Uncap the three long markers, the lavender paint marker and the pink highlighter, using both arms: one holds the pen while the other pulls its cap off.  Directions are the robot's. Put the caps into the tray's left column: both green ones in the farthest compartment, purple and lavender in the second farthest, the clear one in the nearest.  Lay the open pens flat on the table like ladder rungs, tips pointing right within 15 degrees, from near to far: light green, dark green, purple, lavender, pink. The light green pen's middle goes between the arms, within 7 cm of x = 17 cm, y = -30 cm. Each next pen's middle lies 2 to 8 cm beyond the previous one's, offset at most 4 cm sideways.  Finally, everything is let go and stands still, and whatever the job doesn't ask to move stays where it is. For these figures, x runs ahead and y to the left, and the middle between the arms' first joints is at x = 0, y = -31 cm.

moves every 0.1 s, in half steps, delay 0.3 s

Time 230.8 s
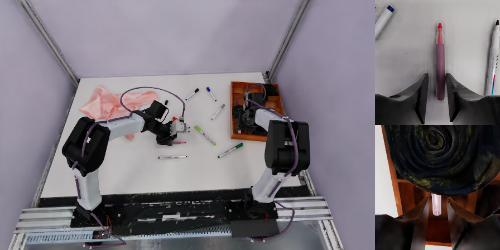C558 R566711379496589546599510491026 L483713360560580504505501400026

R500446498516502499500 L502468502504500496500
R500408498528502497500 L504442506510500492500
R500376494538502498500 L506416508517500489500
R498366490540502498500 L507396512521500487500
R499374488538502498500 L509384514525500485500
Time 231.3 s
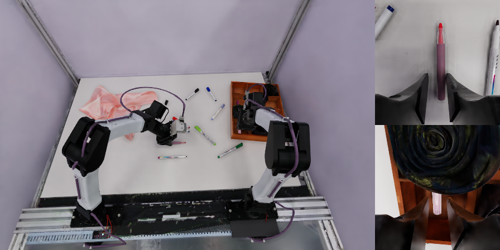C558 R566706379496587550599510491026 L483713360560580504505501400026

R499412484526502497500 L507410512519500487500
R499444482516502499500 L506438508512500491500
R499470482510502500500 L504462506508500494500
R499480482506502500500 L504468504506500496500
R499480484506502500500 L502468504506500496500
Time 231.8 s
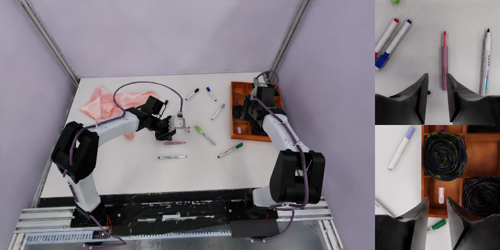C558 R566682380497571570599510494026 L484702361564576510505509401026

R499476486508502500500 L502468504506500496500
R493474488508500500500 L502470504506500496500
R489474487510498498500 L504472506506500496500
R459490486506484496500 L504480506
R433504487502472494500 L502492504
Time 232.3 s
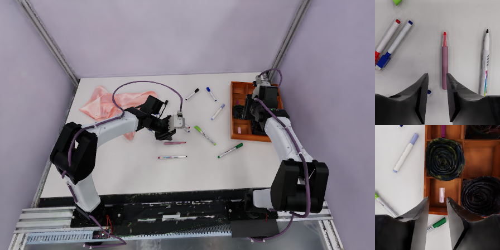C558 R566677379497567574599510494026 L484700361565576511505510401026

R433514487498472494500 L502498504
R420522488498466492500 L502498504
R420528488496466490500 L504498504
R422530490496466490500 L504498504
R414534492496462490500 L502498504
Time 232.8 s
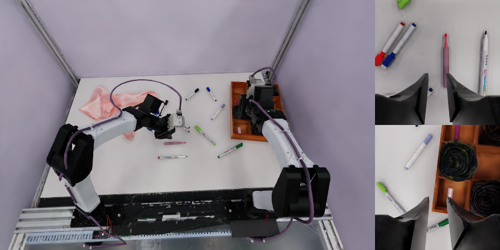C558 R559675378491565575600508505026 L484698361565575512505512401026

R414534494496462490500
R420528494498464492500
R414526496500462492500 L500504500
R412520500502460492500 L500504500
R418514502504464492500 L500504500
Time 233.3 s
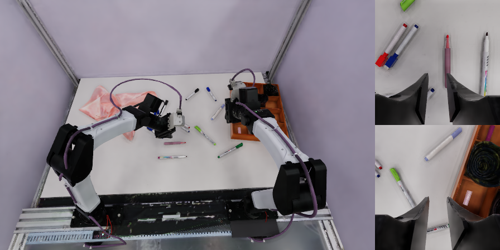C558 R542680376477570568596503528026 L484697362566574513505513401026

R414518504504460492500
R416516508506458492500
R431508515508464496500
R443516513508470498500 L500504500
R457520512508476500500
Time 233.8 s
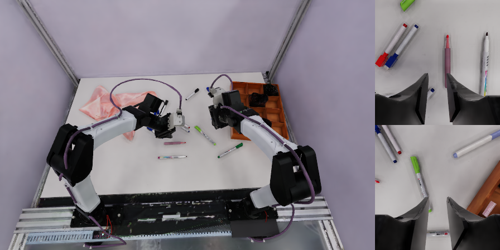C558 R530687373468574559588500547026 L484697362566574513505513401026

R461522512510480500500
R464524508508482500500
R470526503506484500500
R478528499504488500500
R484530495502490500500
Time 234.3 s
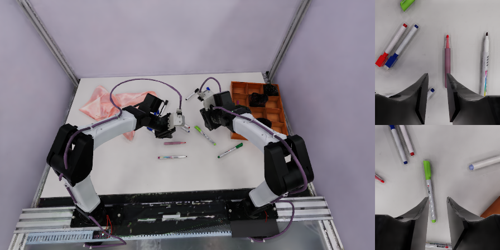C558 R522692375461574554579497561026 L484697362566574513505513401026

R486530495502490500500
R486530493502490500500
R486528495502490500500
R488528493502492500500
R488520495502494500500
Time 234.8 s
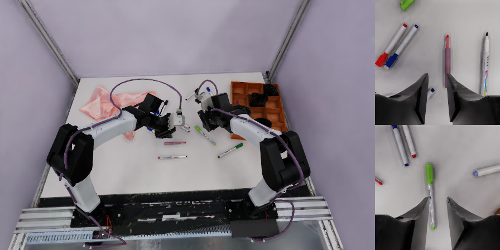C558 R521696375459574553577496564026 L484697362566574513505513401026

R488516493
R488510493
R488510493
R490510494
R490510492
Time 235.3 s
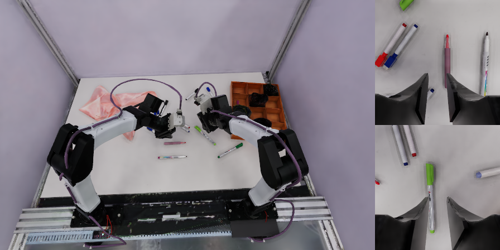C558 R521698376459574553576496565026 L484697362566574513505512401026

R490510492
R492506496
R496502500
hold
hold
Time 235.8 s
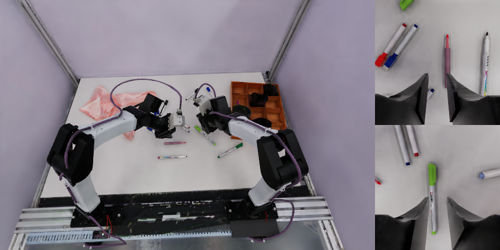C558 R520699375458574552575496566026 L484697362566574513505512401026

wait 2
R489500512
R475500525500498502500
R464498536
R454484548
R460492542502500502500
